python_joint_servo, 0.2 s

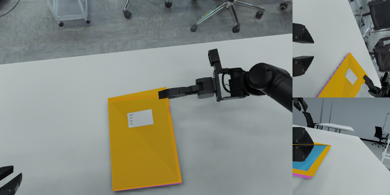R joints -59 -48 79 -68 -113 48 42, 468 -78 63, 5 97 -25, 18 -25 -95, 1. L joints -5 136 -85 -130 62 -52 -10, 241 357 159, 60 -51 -62, -65 -76 0, 29. Camera 165 12 770, 39 -4 -92, -11 -99 0
right.servo_j([-1.033, -0.842, 1.384, -1.181, -1.971, 0.842, 0.732])
right.gripper.move(0.001)
left.servo_j([-0.082, 2.366, -1.485, -2.270, 1.079, -0.915, -0.181])
left.gripper.move(0.029)

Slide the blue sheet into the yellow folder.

right.servo_j([-1.030, -0.841, 1.387, -1.180, -1.968, 0.842, 0.734])
right.gripper.move(0.000)
left.gripper.move(0.030)
